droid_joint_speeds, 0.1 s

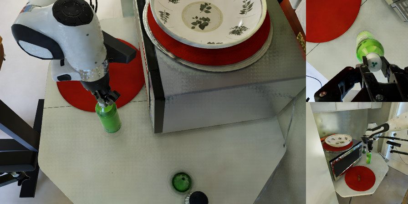R joints -10 26 -7 -94 3 119 110, 646 -187 231, -1 0 -100, 78 -62 -1, 29. Camera 778 -551 917, 2 45 -89, 100 -5 0

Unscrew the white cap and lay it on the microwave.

[0.14, -0.23, 0.04, -0.36, -0.04, 0.13, 0.18, 1.00]
